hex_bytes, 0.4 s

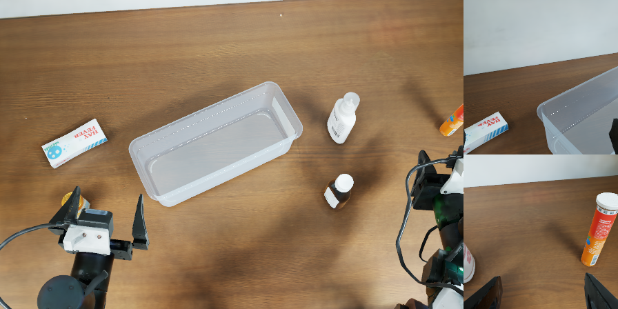R 353 750 288, 6 32 95, 100 0 -7, 55. L -205 709 205, 10 7 99, 99 8 -10, 100. Camera 894, -1 93 37, 100 1 0

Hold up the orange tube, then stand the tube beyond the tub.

6ADBACA0F74C7A487275680080080080080080000F
